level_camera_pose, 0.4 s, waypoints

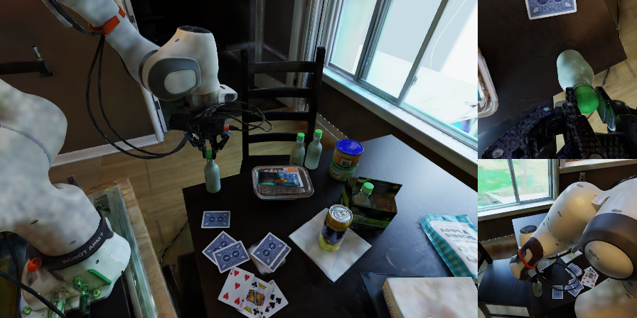R -106 455 552, -3 100 1, -98 -3 17, 25. Camera 629, -2 65 76, 100 3 0
R473614388497600501402497517025

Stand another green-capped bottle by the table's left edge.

R474618387500600500402500517000
